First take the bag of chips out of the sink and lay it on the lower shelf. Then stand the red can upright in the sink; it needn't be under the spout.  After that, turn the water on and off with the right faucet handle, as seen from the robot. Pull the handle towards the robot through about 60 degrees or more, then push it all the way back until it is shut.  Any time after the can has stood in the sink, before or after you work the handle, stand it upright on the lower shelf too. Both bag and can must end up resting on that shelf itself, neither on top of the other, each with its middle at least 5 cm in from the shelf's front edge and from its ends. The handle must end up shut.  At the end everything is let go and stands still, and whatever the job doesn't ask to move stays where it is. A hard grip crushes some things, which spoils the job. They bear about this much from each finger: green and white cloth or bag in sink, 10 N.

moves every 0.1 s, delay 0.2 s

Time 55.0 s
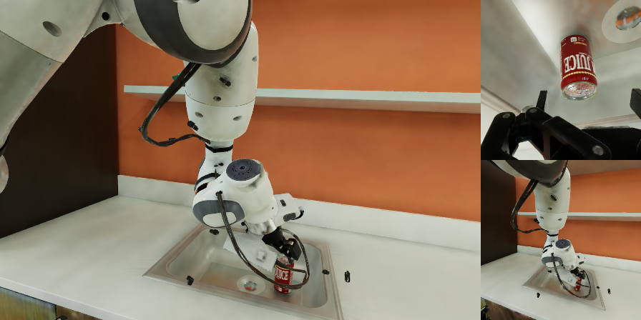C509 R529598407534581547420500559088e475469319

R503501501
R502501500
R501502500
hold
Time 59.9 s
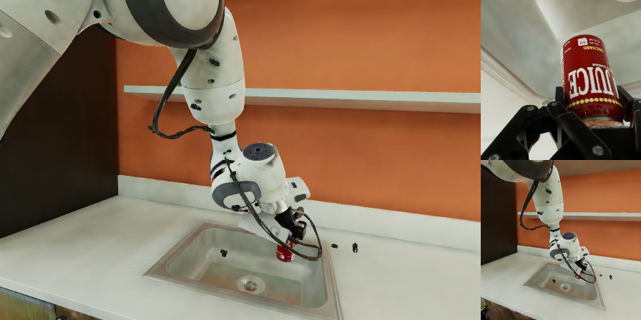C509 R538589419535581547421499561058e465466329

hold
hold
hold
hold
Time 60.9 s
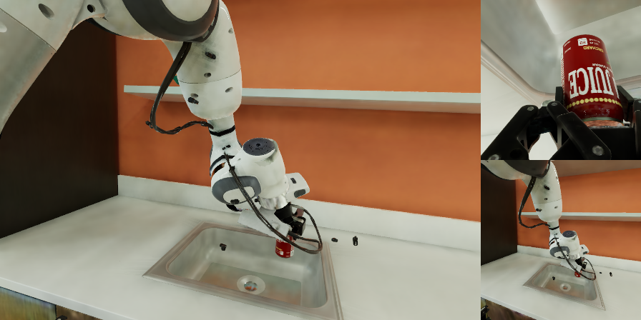C509 R537585420534581548419500559058e461463329

R467416499500498501490
R466419497
R467423494499499501490
R469427493499499501490
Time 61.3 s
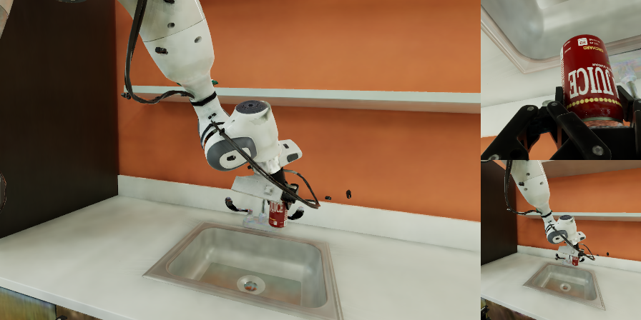C509 R530562424533580550416500554058e445452325

R470429493499499501490
R471429495499499501490
R472428497499498500490
R473428498
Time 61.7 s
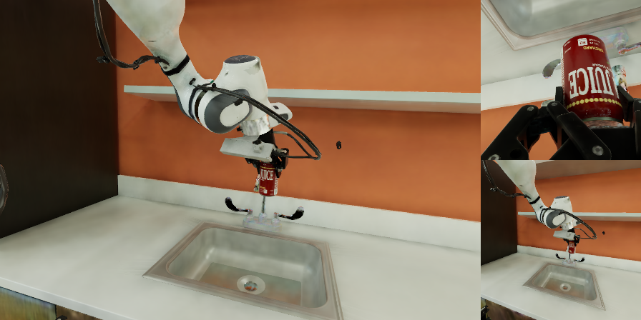C509 R520539425530581551414500552058e432444314

R474427501499498500490
R476426504
R477425506499498499490
R479425507
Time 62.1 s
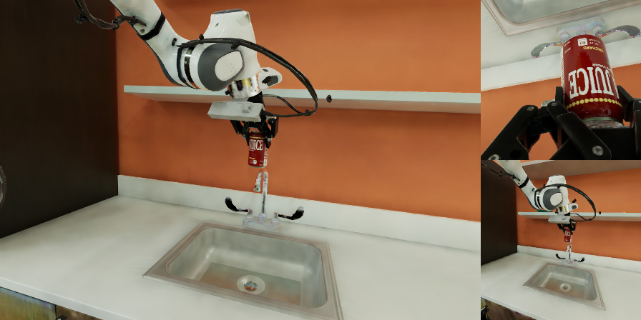C509 R511517425528581552412499548058e423441302

R481425508499499499490
R482425508499499499490
R484425508
R485425509499500499490
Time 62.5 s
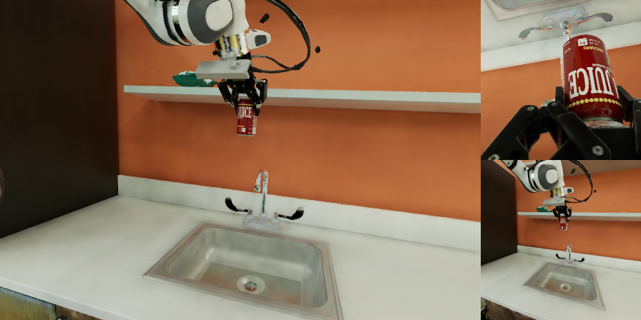C509 R501495426525581553410499544058e416440295

R485425509499500498490
R487426514498500498490
R489427519498500498490
R496440530
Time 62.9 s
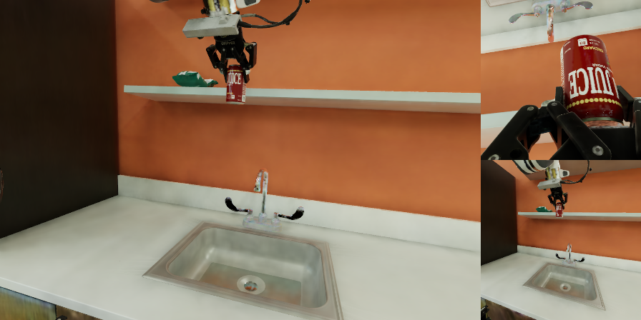C509 R492472428523580555409498540058e414440293

R504453541498501499490
R513472552498502500490
R520485559498503500490
R525495563498504500490
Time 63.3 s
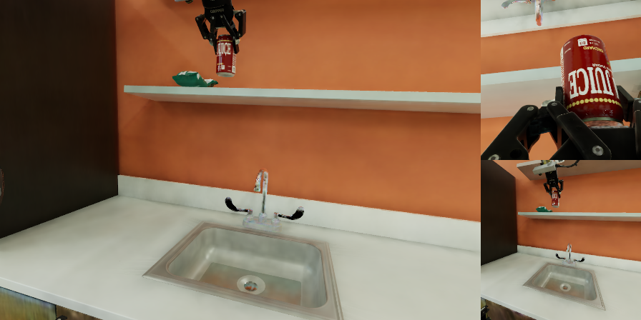C509 R485454433521580555407499537058e416441297

R526500563499504500490
R525501562499504500490
R524501561499504500490
R523501558499504500490
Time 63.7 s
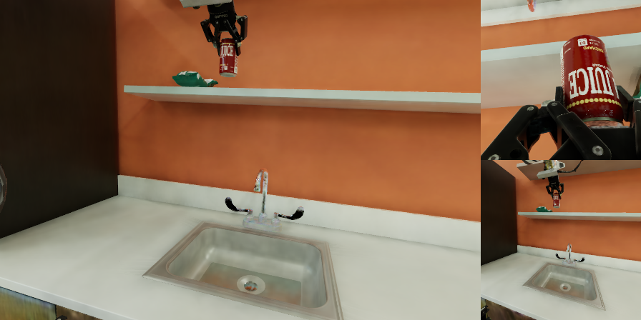C509 R486452447521582554407499537058e424442310

R522501554500504499490
R522501547501504499490
R520505537500505500490
R519508528499505500490
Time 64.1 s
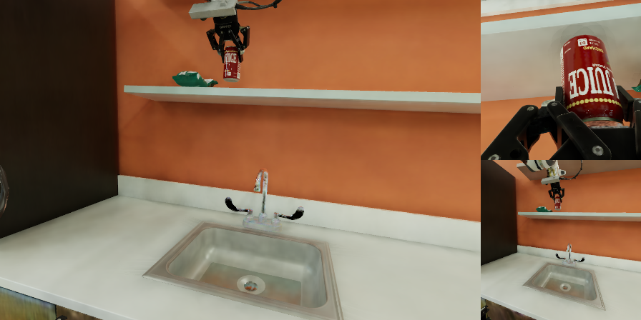C509 R488454461520582553407500536058e431447324

R517509522498505500490
R516509518498504500490
R515508516499504500490
R515508514499504499490
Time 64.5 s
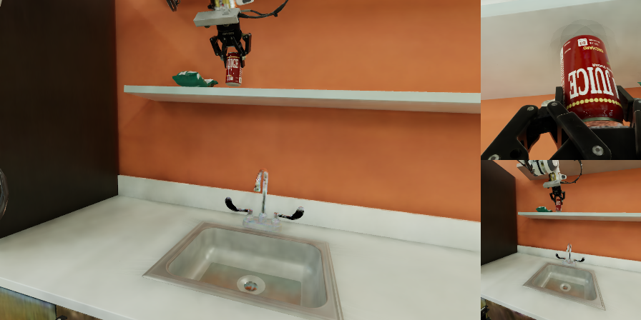C509 R490456467520584551407500537058e435452332

R515508512500505499490
R514510509500505499490
R513508508500505499490
R513506507500504499490
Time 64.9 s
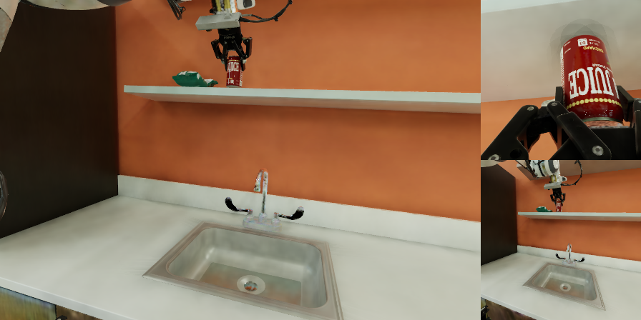C509 R490459469519584550407500536058e437454335

R513505506501504498490
R512505506501504498490e500505508
R512504506501504498490e500505508
R512504506501504498490
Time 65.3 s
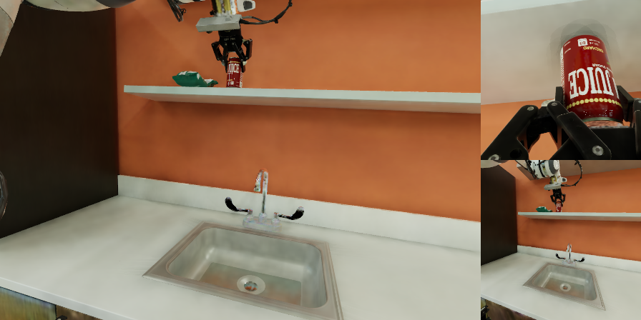C509 R491460470519585550407500537058e437454335

R510503506501503499490
R511503506502503499531
R510503506502503500531
R507503506501503500531
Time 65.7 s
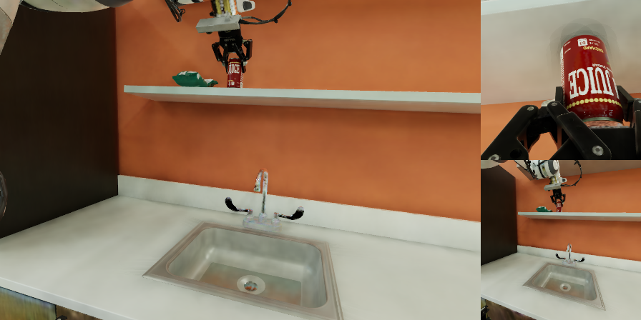C509 R491460470521585549407501538058e436454336

R503504504500502500522
R501503503499501500513
R500502502
hold
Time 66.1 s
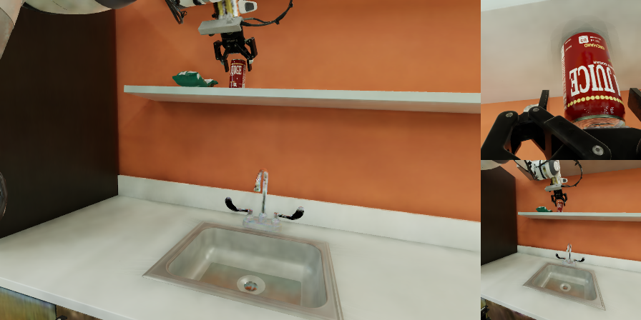C509 R493460471522584550408501540087e437455337

hold
R502500498
R501500497
R500501497
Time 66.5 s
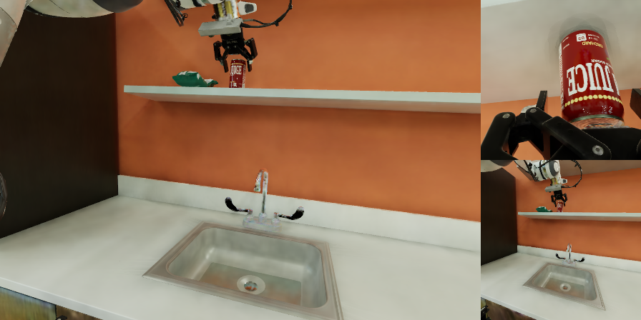C509 R493461472522584550408500540088e437455337

R500501498
hold
hold
hold
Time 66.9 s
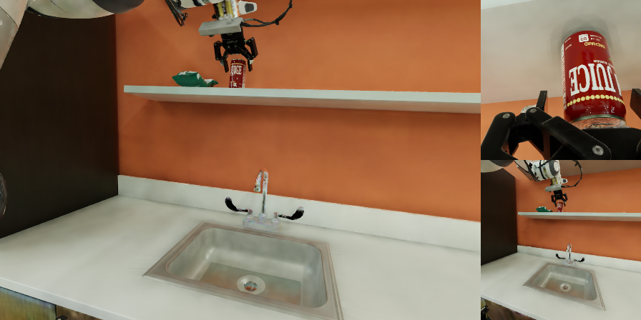C509 R494461471523584549408501540088e437456338

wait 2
R496489490
R492478480
R487465467
R483456457
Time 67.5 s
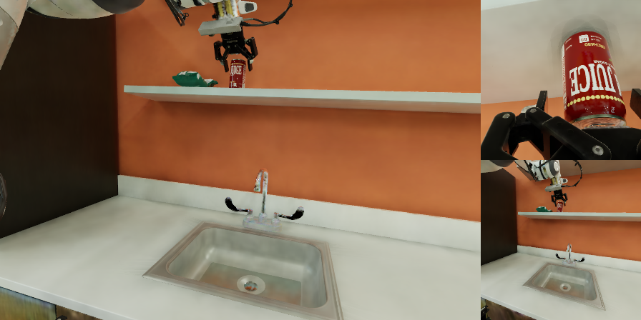C509 R493460471523584549409501540088e437455337

R482455454
R483459455
R488475469
R493490482
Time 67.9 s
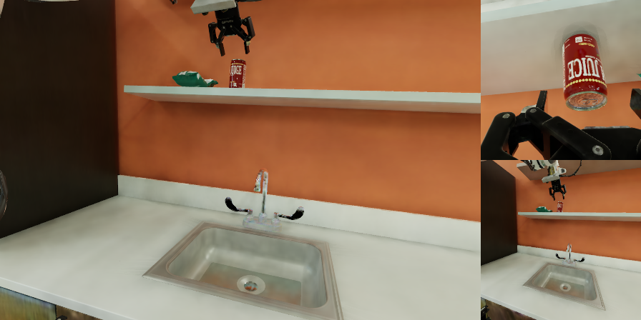C509 R489447461524584549409502541088e434452332

R496501492
R498506497
R498506497
R498506497
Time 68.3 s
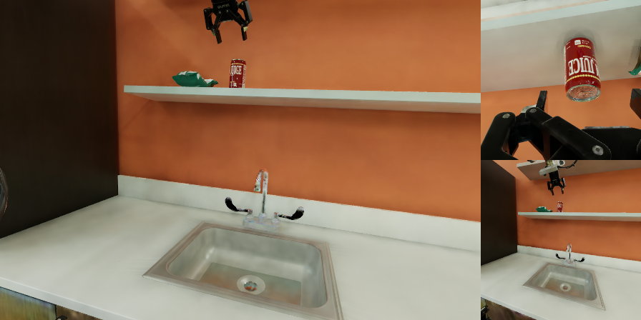C509 R487441455525584549409503541088e433449329

R498504497
R498502497
R498499498
R498498499
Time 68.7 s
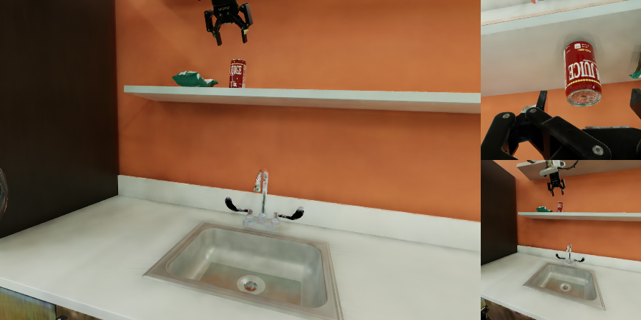C509 R488443455523585548409501541088e433449328

R499498500
hold
hold
hold
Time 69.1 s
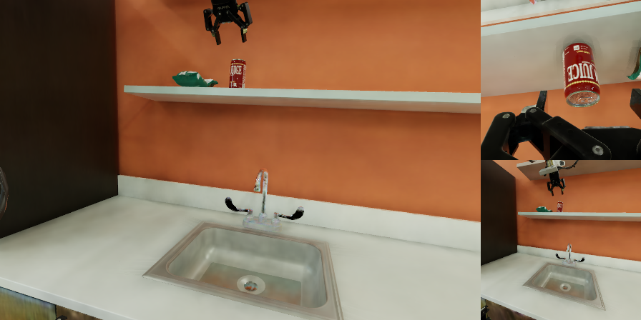C509 R487443454523584549409501541088e432449327

hold
hold
hold
hold
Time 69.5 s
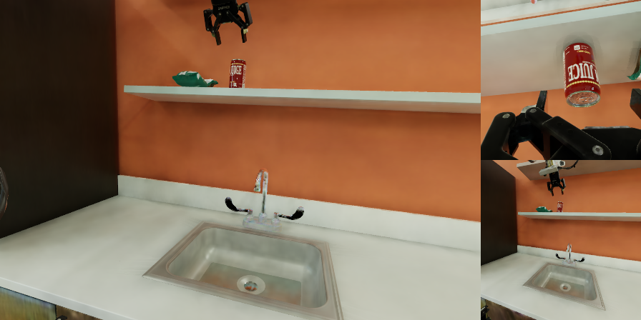C509 R487443454523584549408501540088e432448327

hold
hold
hold
hold
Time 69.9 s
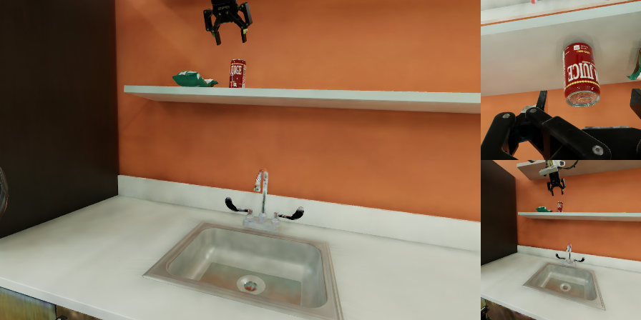C509 R487443454523584549408501540088e432448327

hold
hold
hold
hold
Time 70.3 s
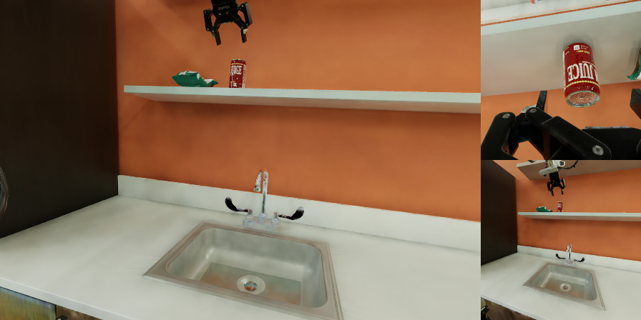C509 R487443454523584549408501540088e432448327

hold
hold
hold
hold
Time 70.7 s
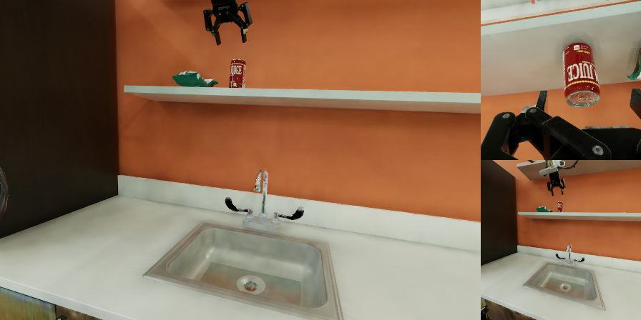C509 R487443454523584549408501540088e432448327

done
